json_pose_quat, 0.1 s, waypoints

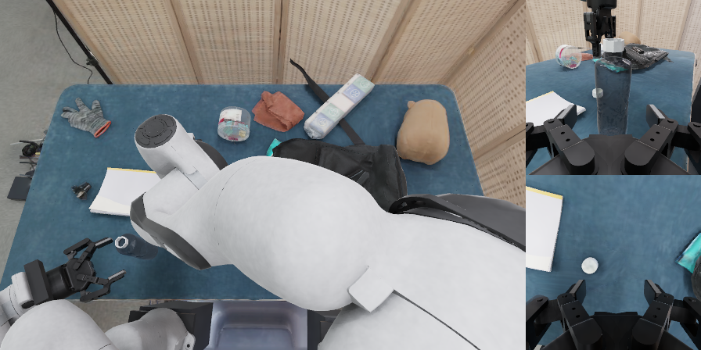R 354 171 120, -2 1 -100, 21 -98 -1, 72. L 190 363 102, 55 -80 -26, -82 -57 1, 85. Camera 138 -18 841, 37 3 -93, 5 -100 -1
{"right": {"position": [0.354, 0.171, 0.120], "rotation": [0.005, -0.994, -0.108, 0.011], "gripper": 0.072}, "left": {"position": [0.190, 0.363, 0.102], "rotation": [0.287, 0.704, -0.365, 0.537], "gripper": 0.085}}

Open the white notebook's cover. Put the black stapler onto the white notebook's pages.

{"right": {"position": [0.360, 0.136, 0.152], "rotation": [0.006, -0.996, -0.089, 0.014], "gripper": 0.073}, "left": {"position": [0.187, 0.384, 0.111], "rotation": [0.294, 0.722, -0.354, 0.516]}}
